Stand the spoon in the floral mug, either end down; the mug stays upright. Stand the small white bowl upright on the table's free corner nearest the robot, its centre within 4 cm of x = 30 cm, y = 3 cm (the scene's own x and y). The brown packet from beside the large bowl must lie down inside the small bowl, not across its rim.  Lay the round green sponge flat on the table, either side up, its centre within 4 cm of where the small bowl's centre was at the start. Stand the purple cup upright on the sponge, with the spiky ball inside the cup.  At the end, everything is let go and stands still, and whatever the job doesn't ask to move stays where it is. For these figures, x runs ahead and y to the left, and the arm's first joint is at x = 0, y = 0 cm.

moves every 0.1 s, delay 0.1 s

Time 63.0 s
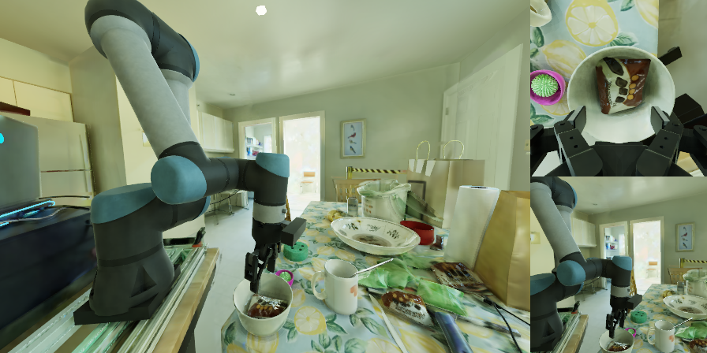C505 R495577344490599506452500412072

hold
R502500502500497500500
R507500508500488499500
R515501517500475497500
R523501528500460495500
R530502539500447493500
R534502549500438492500
R535503557500433492500
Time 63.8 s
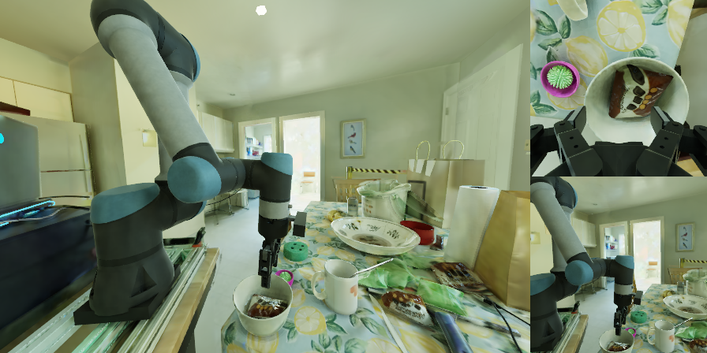C505 R501577351493600503485502401072

R532504559500435492500
R526504556500442493500
R519504545500455495500
R512503531499470497500
R507502519499482498500
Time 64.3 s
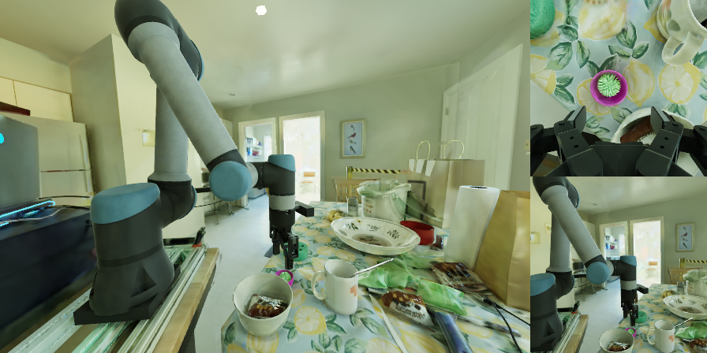C505 R509578367499600501543501410072

R503502511499491499500
R501501505500495500500
R500501503
hold
hold
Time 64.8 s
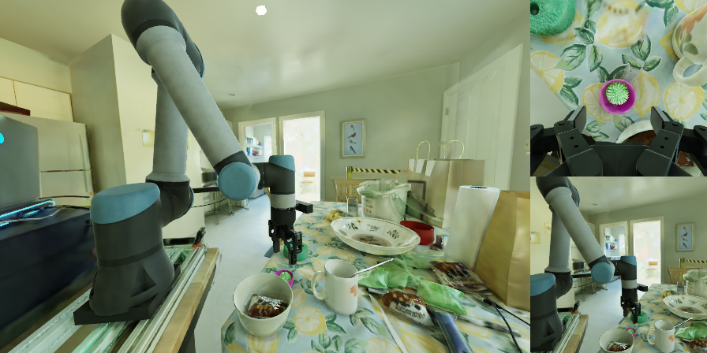C505 R510578369500600500550500414072

hold
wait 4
R500506500
R500512500
R500518500
R500522500
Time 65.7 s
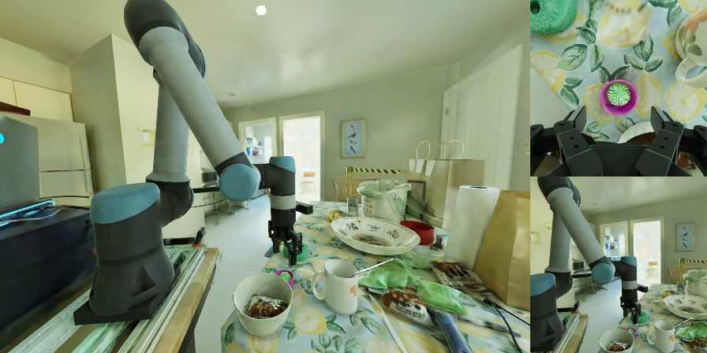C505 R510580369499600500551501414072

R500524500
R499524500
R499525499
R499520499
R499520500
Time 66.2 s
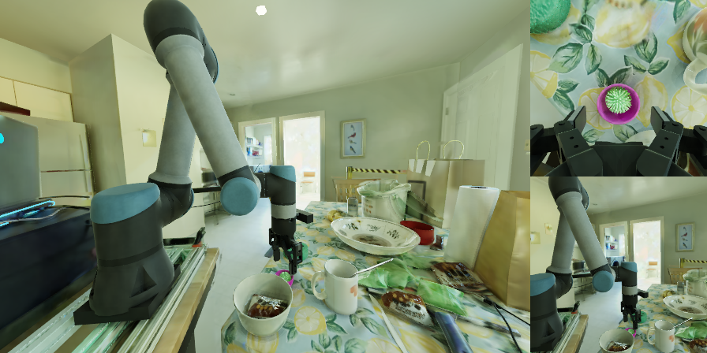C505 R510587369499600500551501414072

R499520500
R499522500
R499523499
R499523499
R499521500
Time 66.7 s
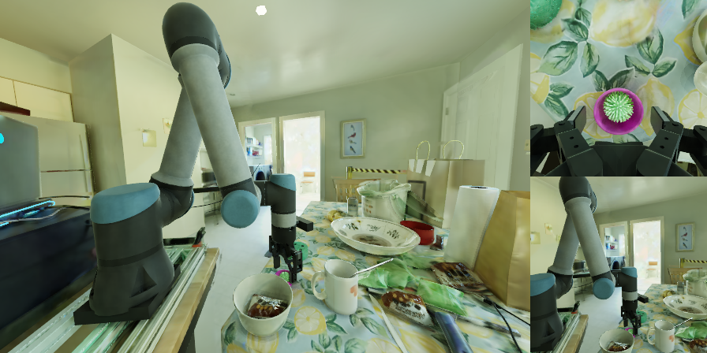C505 R510593369499600500551501414072

R499515500500500499474
R500510500500500499474
R500506499500500500474
R500503499
R499501499500500500487
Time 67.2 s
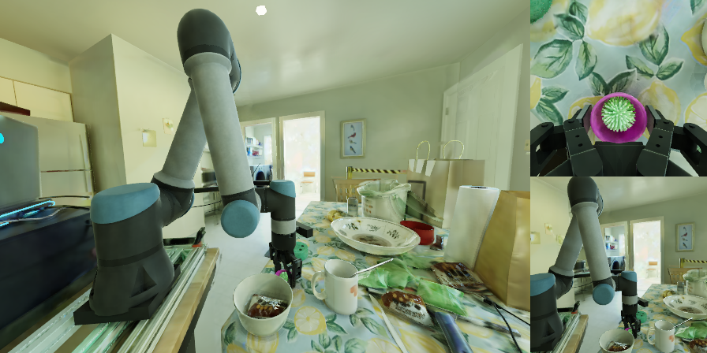C505 R510597369500600500551500414047

hold
hold
hold
hold
hold
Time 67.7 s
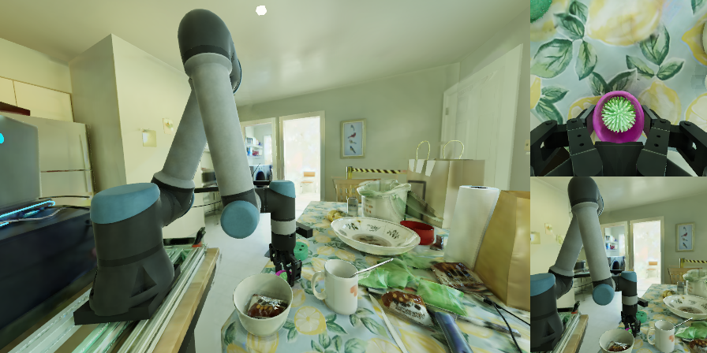C505 R510597369500600500551500414047

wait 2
R500494499
R500488499
R500483499
R500478499
R500476499
R501474499
R501475499
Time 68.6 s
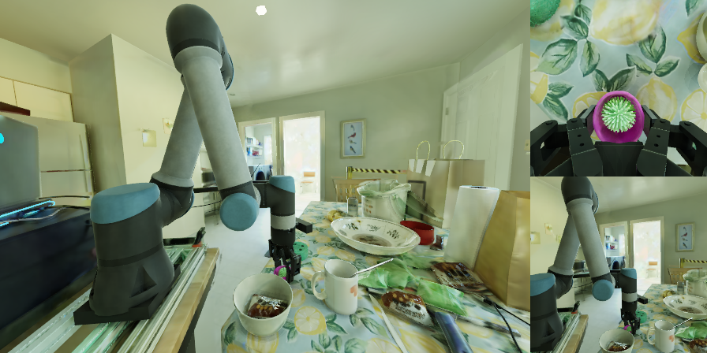C505 R510592369499600500551501414047

R502481499
R502487499
R502492499
R502495500
R502496499
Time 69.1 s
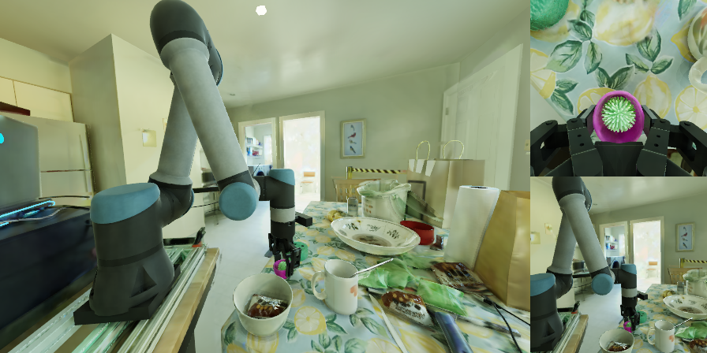C505 R510588369499600500551501414047

R502497499
R502498499
R501498500
hold
hold
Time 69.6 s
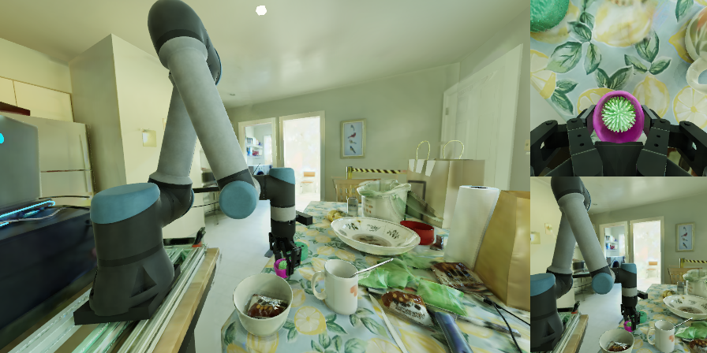C505 R510587369500600500551500414047

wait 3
R507500510
R525497536
R544494574
R554490613
R544491600
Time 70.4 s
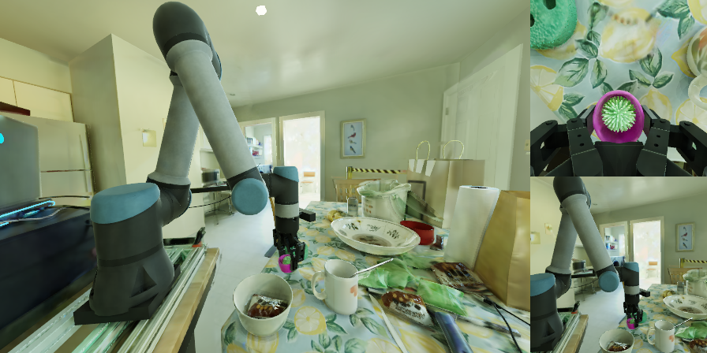C505 R518585379500600500551500414047

R537490613
R524491598
R514494573
R507497548
R502499526
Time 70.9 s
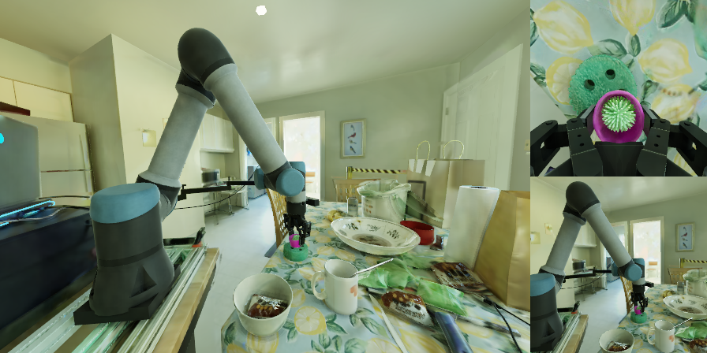C505 R527582409500600501551500414047

R500501513
R499502506
R499502502
R499502500
R499501498
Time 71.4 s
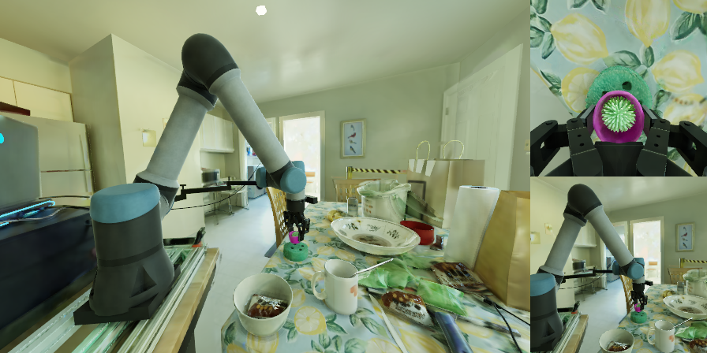C505 R527582412500600500551500414047

R500501498
R500500498
R500500498
R500500498
hold
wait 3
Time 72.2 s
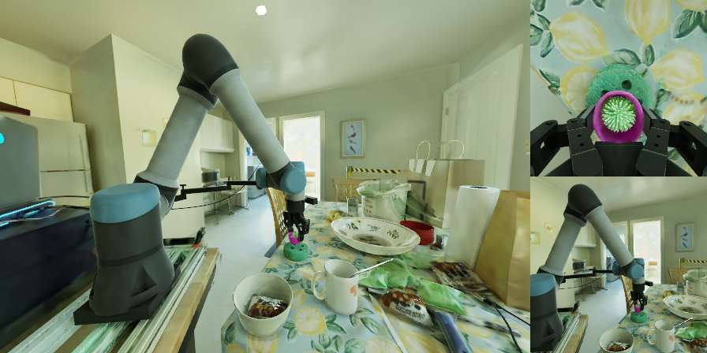C505 R527583411500600500551500414047

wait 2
R501501501
R501503501
R501505500
R500507500
R500508500
R499508500
R499508500
R499508500
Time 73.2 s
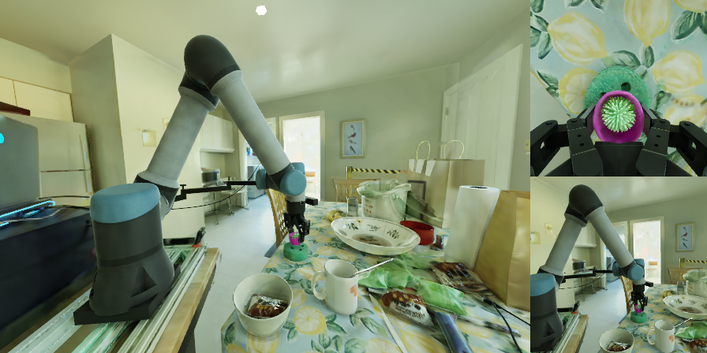C505 R528584411500600500551500414047

R499507500
R499507500
R499507500
R499507500
R499507500
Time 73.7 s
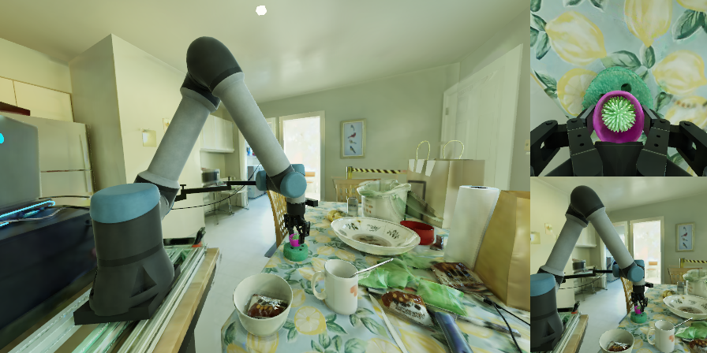C505 R528585411500600500551500414047

R499507500
R499507500
R499507500
R499507500
R499506500
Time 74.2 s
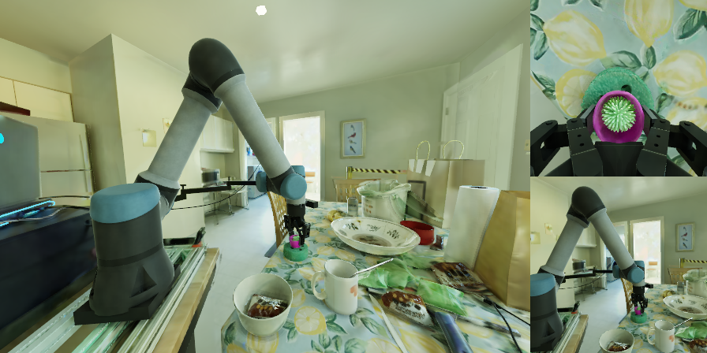C505 R528587411500600500551500414047

R499505500
R499504500
R499503500
R499503500
R499502500
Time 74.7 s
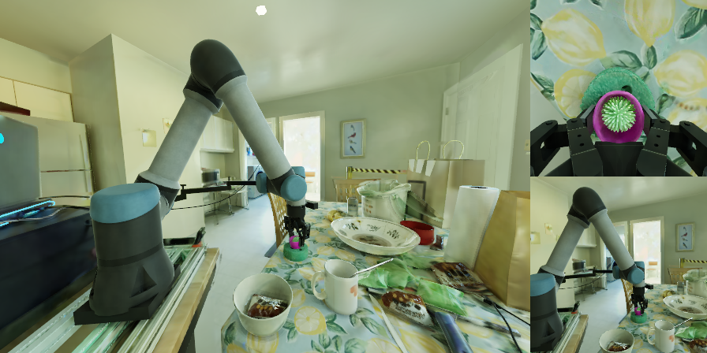C505 R528588411500600500551500414047

hold
hold
hold
R500499500500500500525
R500499500500500500525
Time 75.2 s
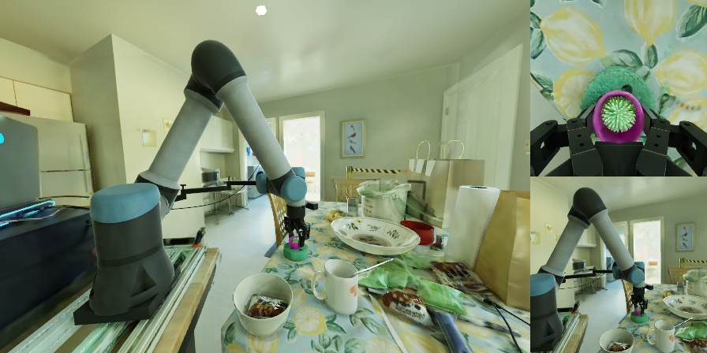C505 R528588411500600500551500414047

R500499500500500500525
R500499500500500500525
R500499500500500500512
hold
hold
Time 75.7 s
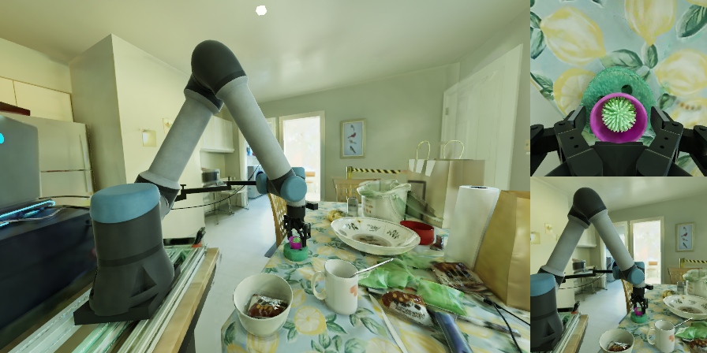C505 R528588411500600500551500414072

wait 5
R500494500
R500488500
R500483500
R500479500
R501482500
R501480500500500500513
R501480500500500500513
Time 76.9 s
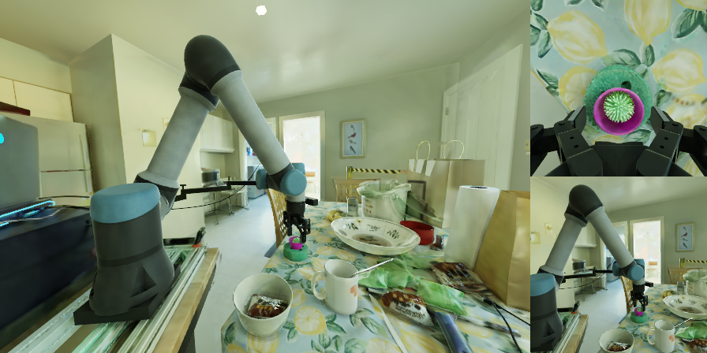C505 R527582411500600500551500414072

R501478500500500500513
R501476500500500500513
R501475501
R501475501
R501475501
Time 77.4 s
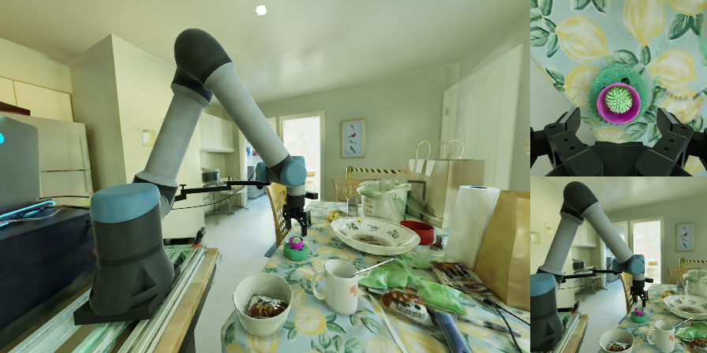C505 R527576411499600500551500414085

R501478500
R501484500
R501489500
R501494500
R501497500
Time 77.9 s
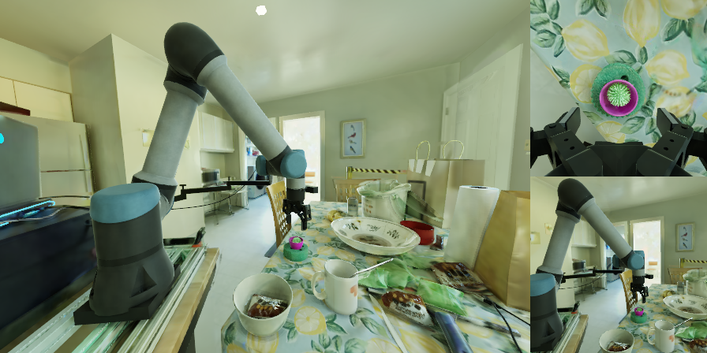C505 R527571411499600500551500414085

R501498500
hold
hold
hold
hold
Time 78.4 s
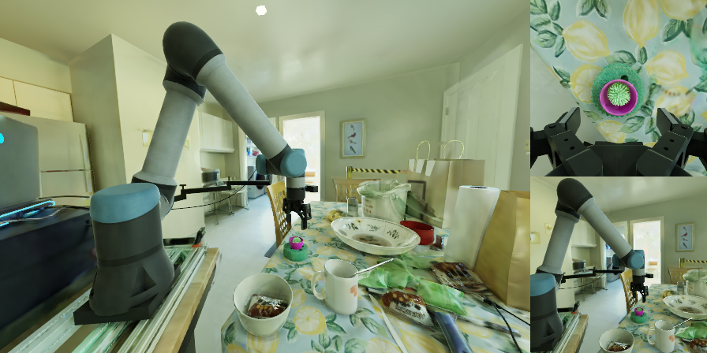C505 R527571411500600500551500414085

hold
hold
hold
hold
hold
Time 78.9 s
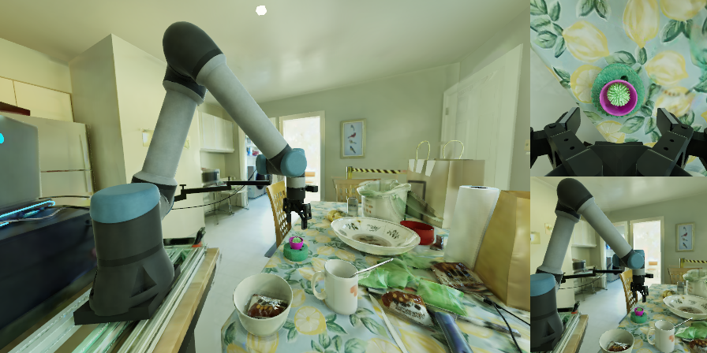C505 R528570411500600500551500414085

hold
hold
hold
hold
hold
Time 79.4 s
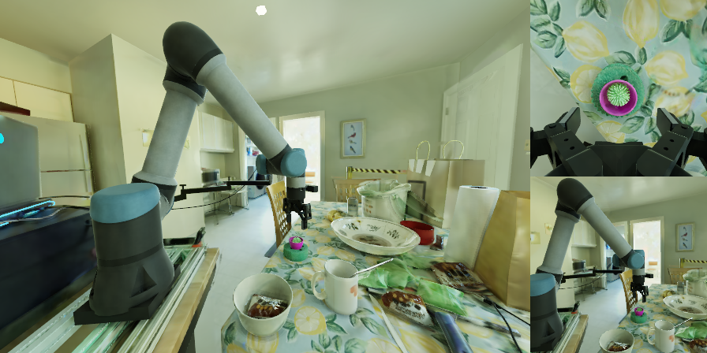C505 R528570411500600500551500414085

done
